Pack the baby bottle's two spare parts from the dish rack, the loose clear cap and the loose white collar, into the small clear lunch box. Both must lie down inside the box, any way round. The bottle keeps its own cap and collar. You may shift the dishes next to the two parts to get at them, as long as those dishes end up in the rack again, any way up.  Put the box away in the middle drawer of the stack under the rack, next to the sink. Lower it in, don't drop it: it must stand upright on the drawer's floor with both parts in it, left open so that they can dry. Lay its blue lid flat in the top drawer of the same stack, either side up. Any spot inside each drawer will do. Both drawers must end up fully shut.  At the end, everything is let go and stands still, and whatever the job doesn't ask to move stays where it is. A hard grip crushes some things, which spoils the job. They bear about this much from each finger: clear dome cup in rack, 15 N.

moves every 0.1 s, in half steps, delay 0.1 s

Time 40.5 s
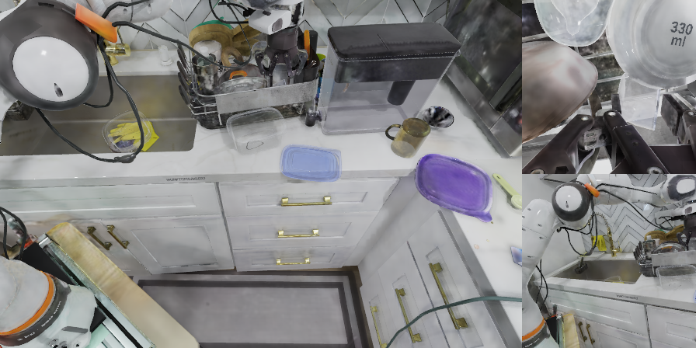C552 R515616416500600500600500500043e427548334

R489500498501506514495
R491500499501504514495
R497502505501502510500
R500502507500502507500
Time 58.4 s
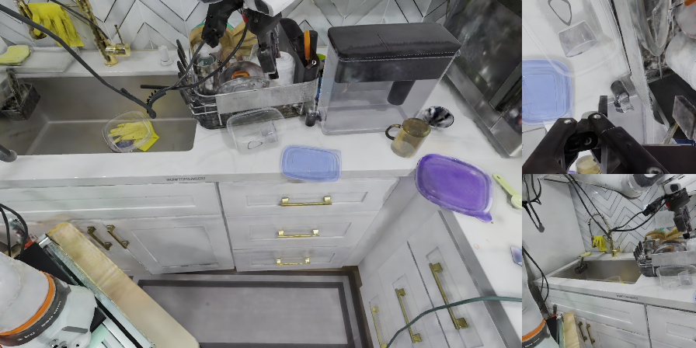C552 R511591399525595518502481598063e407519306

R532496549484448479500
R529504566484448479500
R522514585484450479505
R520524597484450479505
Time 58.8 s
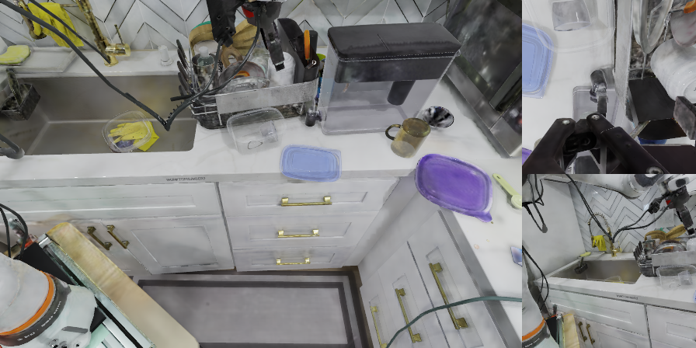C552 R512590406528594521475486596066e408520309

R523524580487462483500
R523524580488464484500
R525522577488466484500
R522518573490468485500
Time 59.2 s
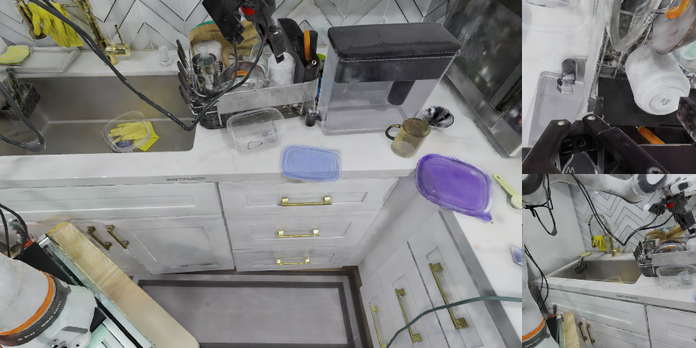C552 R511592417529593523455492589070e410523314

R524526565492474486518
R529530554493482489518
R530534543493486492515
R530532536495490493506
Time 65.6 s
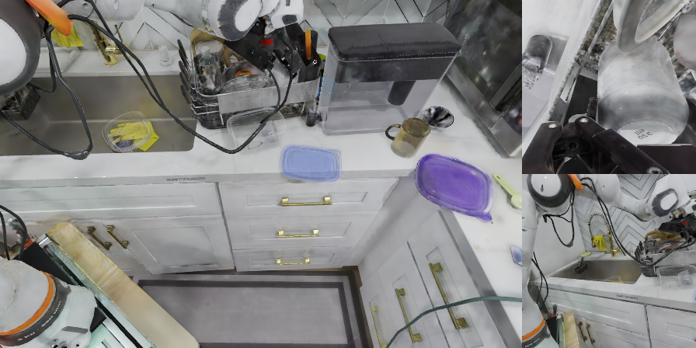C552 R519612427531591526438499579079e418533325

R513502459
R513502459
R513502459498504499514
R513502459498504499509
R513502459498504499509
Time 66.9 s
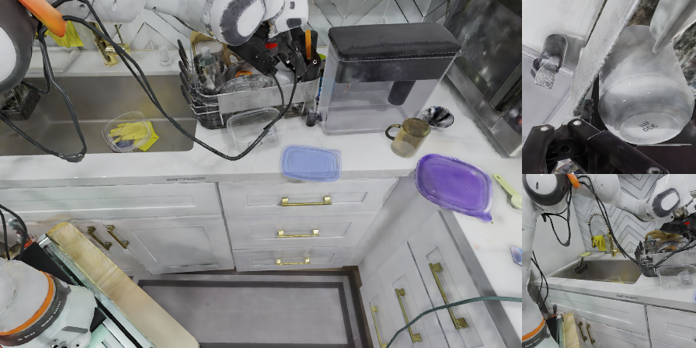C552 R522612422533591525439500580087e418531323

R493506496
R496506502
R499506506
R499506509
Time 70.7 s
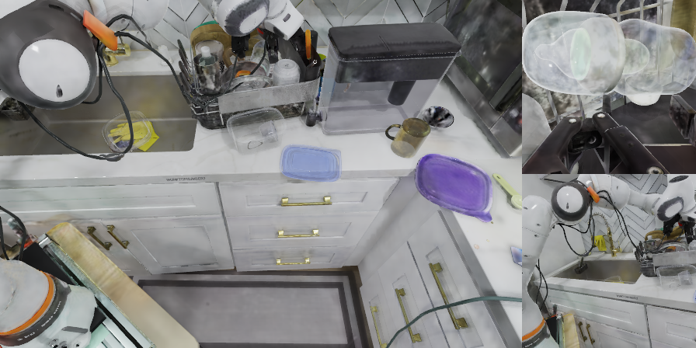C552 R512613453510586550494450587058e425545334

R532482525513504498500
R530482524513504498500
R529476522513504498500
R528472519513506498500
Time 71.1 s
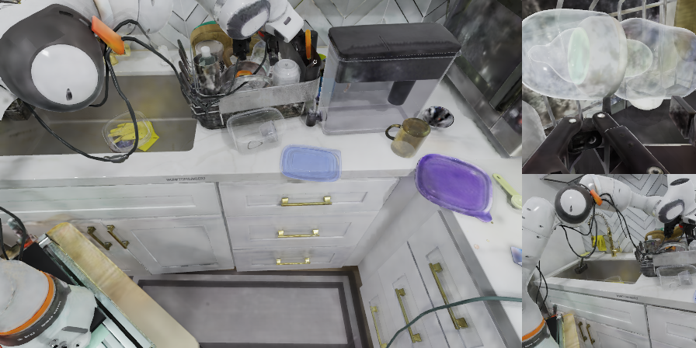C552 R512615455510586550494451587058e425547335

R529468517513506498500
R529466514513504498500
R529466514513504498500
R527468513513504498500
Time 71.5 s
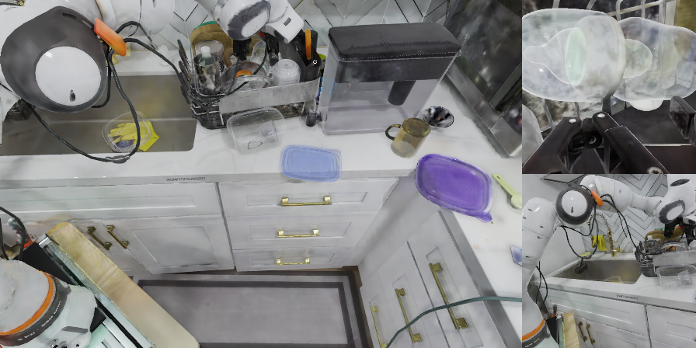C552 R513615455510586550495450586058e426547335

R523472511513504498500
R516482509508502498500
R506492506
R500500504
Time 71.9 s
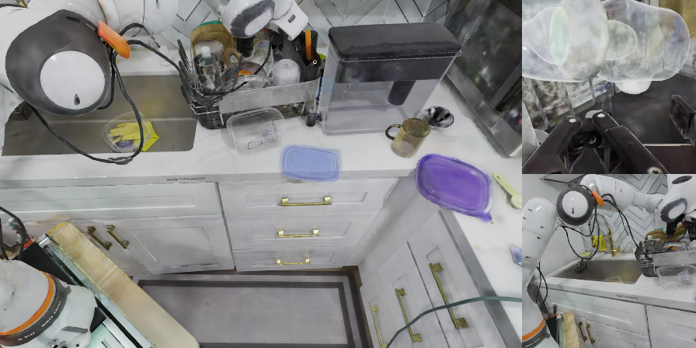C552 R516611456512583554497446584058e427548335

R496502502
hold
hold
hold
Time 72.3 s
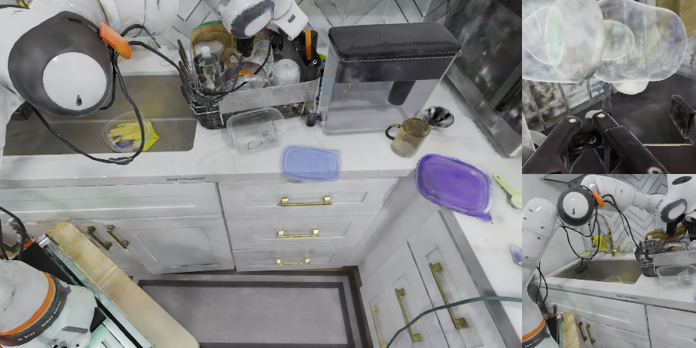C552 R516611457512583555496445584058e427548335

hold
R502516508499500502500
R505530519498500503500
R507542527495500504500
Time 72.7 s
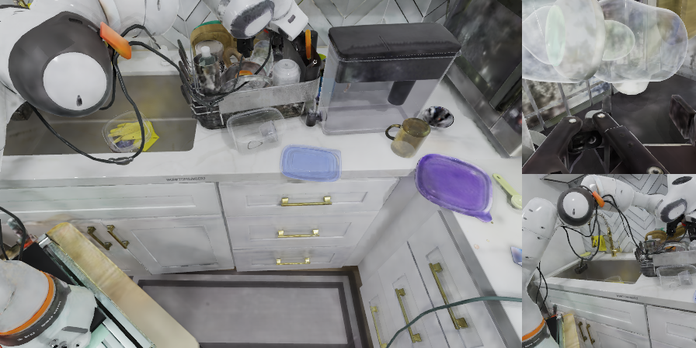C552 R516612457512583555496445584058e428550336

R507546532494500506500
R504538528494500506500
R505532524496502507500
R505524519497502505500
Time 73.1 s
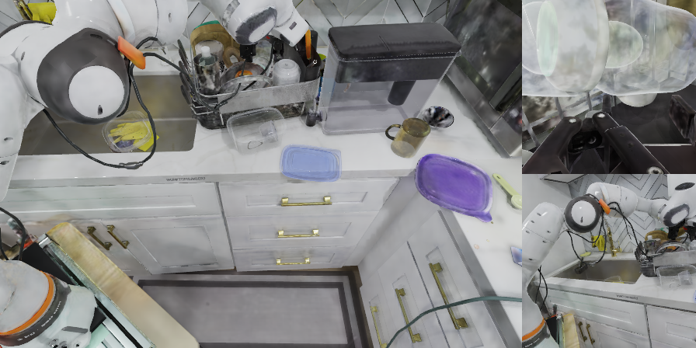C552 R517619461510584554495446584058e430556338

R505520515497502505500
R505518512495502504500
R504518509494504506500
R502520508494504506500
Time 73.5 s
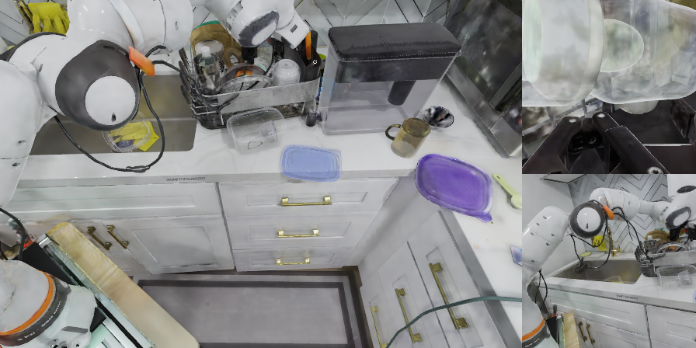C552 R517621464509584554495446584058e431560340

R503522506494504506500
R504520505495504504500
R503516502495504504500
R503508499496504502500
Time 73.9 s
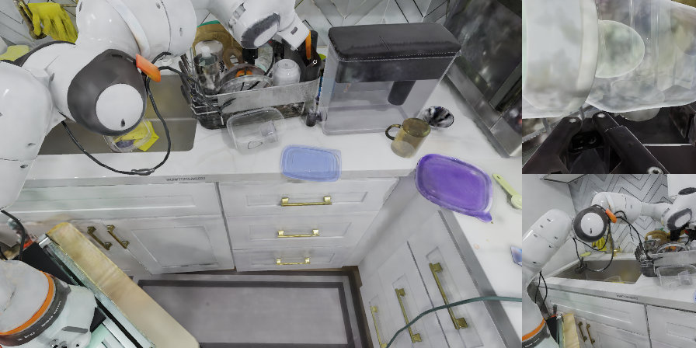C552 R517623465508584554496446584058e432564341

R502506497495504501500
R501506494494504503500
R501506494494504503500
R501506494495504501500
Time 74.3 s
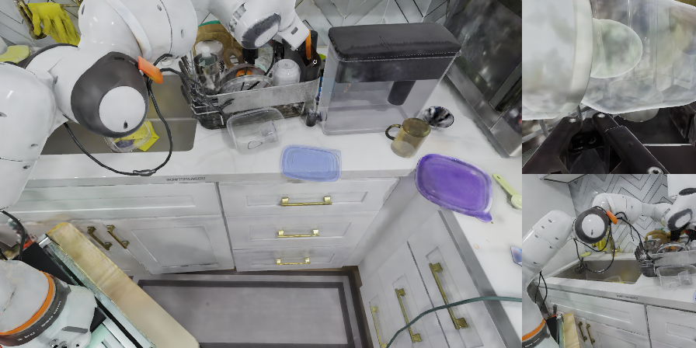C552 R517623465507584553497447584058e432565341

R501506494
R501506494
R500506496
R500506496
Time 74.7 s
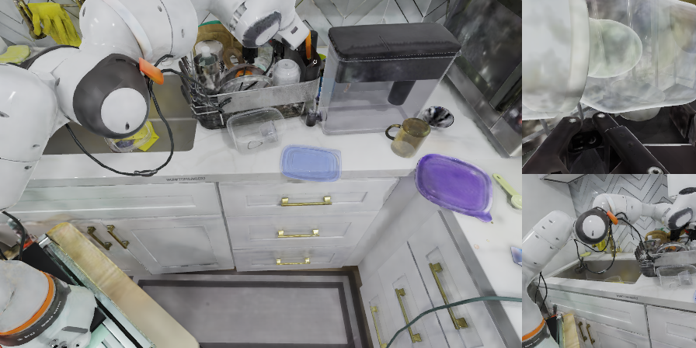C552 R518623465508585552498448585058e433565341

R499504497
R499504497
R499504497
R499504497
R499504497
R499504497
R499504497
R499504497
R499504497500500500460
R499504497500500500460
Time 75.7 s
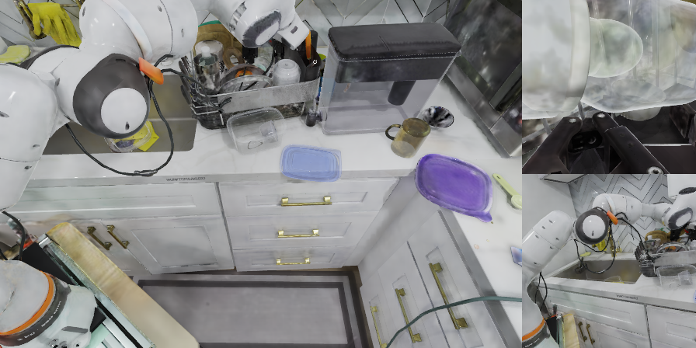C552 R518623465508585552498448585056e433565341

R499504497500500500460
R497502501500498500460
R496502502500498500460
R496502502500498500460
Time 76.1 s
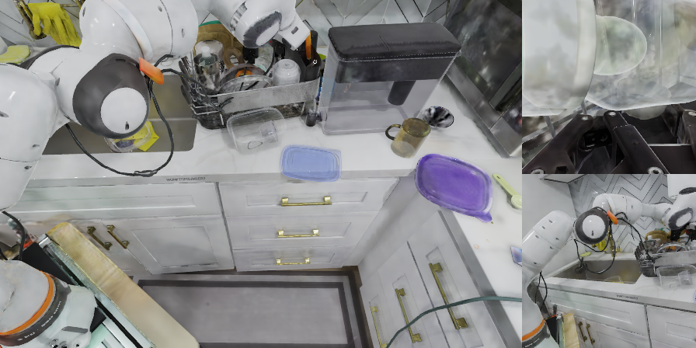C552 R518623464508585552498448586042e433565341

R496502502500498500460
R496502502
R496502502
R496502502
R496502502
R496492495
R497480489
R496466479502498497490
R496450472503498495490
R492432463504498493490
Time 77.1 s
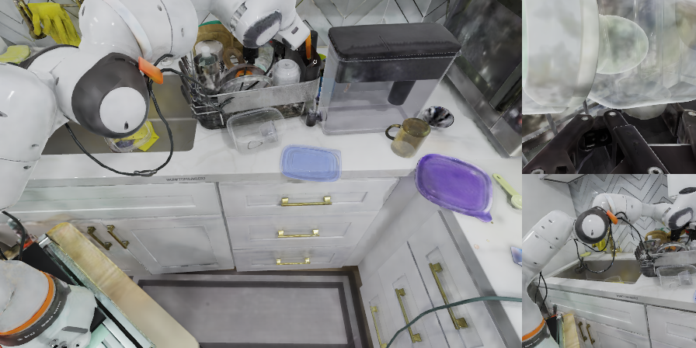C552 R519623463509586551498449586042e432563341

R487414458507498492490
R482398455507496492490
R477390452507496492490
R475384451507496492490
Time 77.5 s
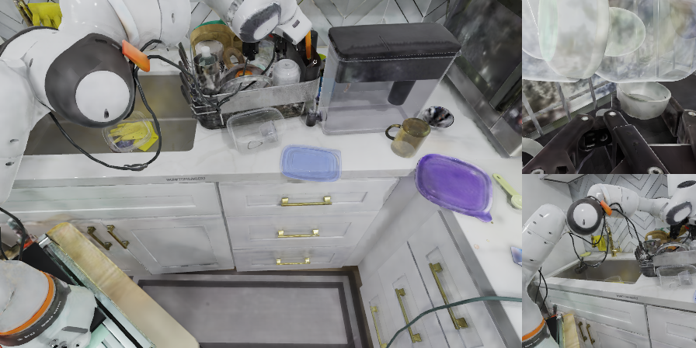C552 R519614458511585552497448585042e430554337

R474384450507496492490
R477412464506496494490
R480440475505496496490
R482464487
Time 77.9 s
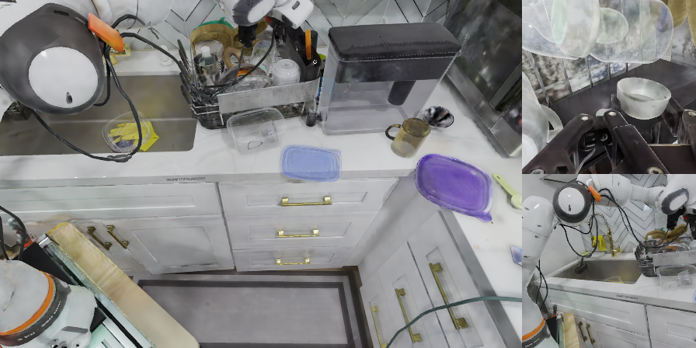C552 R518602452513584553496447585042e427545332

R485478494
R489478498505496496490
R490474501505496496490
R489472503505498496490
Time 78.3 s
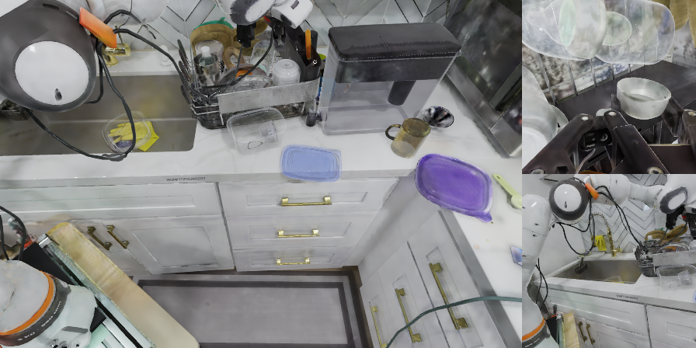C552 R517602451513584553495447585042e425543331

R489476503
R494486503
R496498502
R501504503
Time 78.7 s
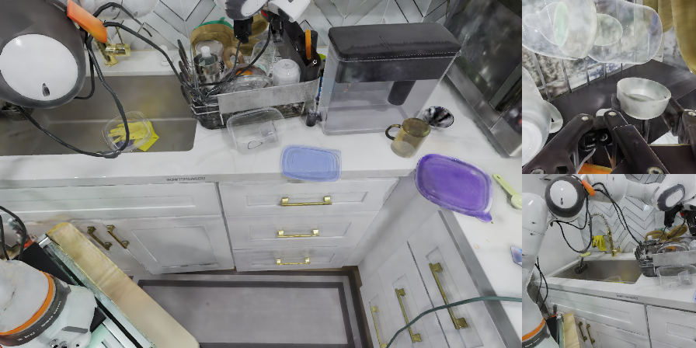C552 R516599451514583554494446584042e424541330

R502506504
R502504504
R501500505
R501500505
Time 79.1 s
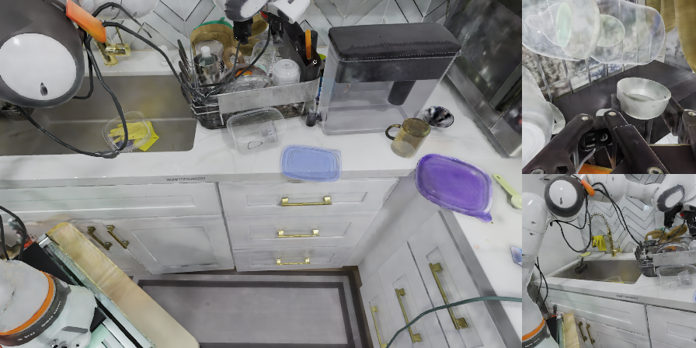C552 R515599451513583554494446584042e424541330

R501500505
R502500504
R504500505
R505500503
R505490475497496501490
R506480446494490499490
R506472418492486498490
R498472420491488499490
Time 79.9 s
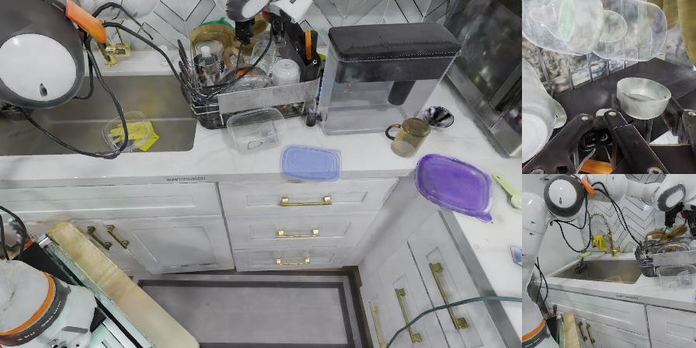C552 R518598448514583554490447584042e424539328

R488472410490486501490
R480474403488482500490
R476476394484480500490
R477482408486484501490
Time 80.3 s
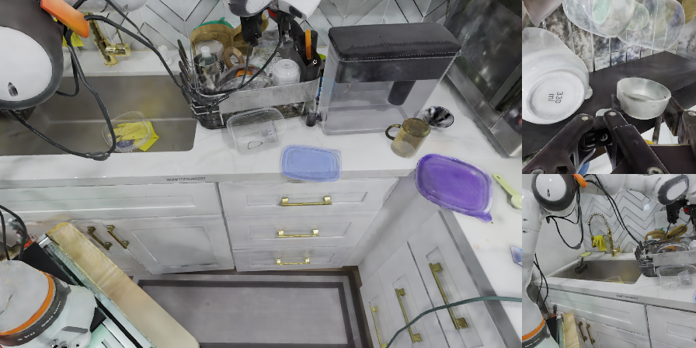C552 R519594437512585551483451585042e423534323

R479488402482480499490
R480494396480476495490
R482500388476472493490
R485502378475470492490
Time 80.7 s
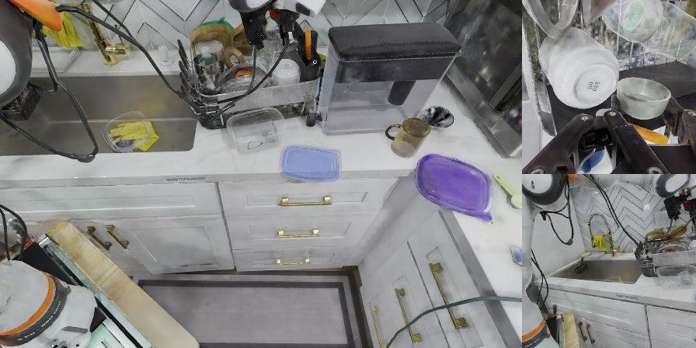C552 R518592426508588548473456586042e421530317

R484500373473468491490
R485500378473470491490
R479504377471470490490
R474510378470468492490
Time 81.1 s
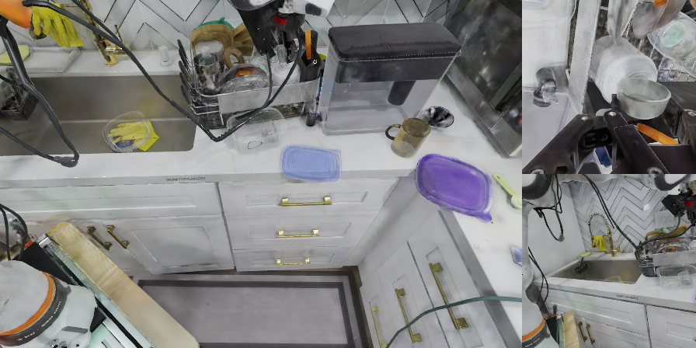C552 R518592412506592539458466584042e419526312

R470512385472470493490
R456522393475472492490
R443532400475472492490
R429540403475472492490
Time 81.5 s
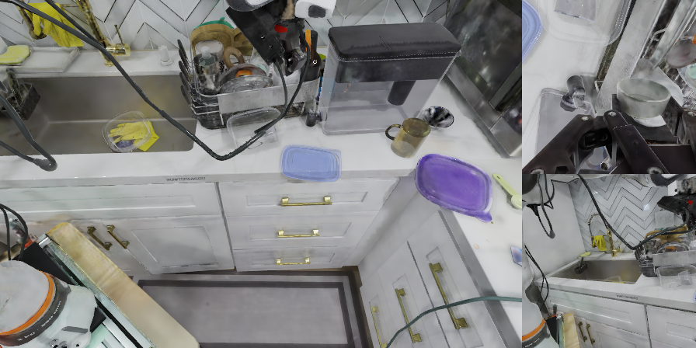C552 R514595400504595530445477580042e415522308

R440530424481480493490
R435532432483482493490
R432534435483480490490
R425542431481478489490
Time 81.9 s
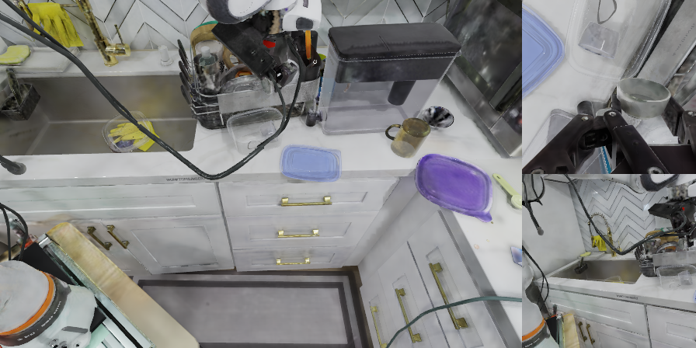C552 R506601392503597523436484575042e410519303

R438534440484482491490
R443544446486484492490
R449556449487486490490
R452566451487486490490
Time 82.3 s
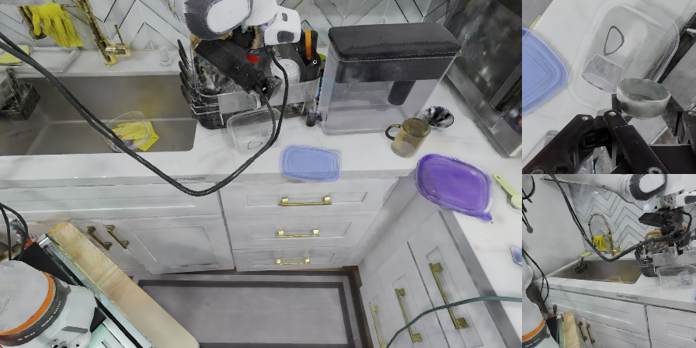C552 R498608386504598517429490570042e406517300

R461578463491490492490
R473580475494492494490
R485576482494496494490
R494552487496498495490
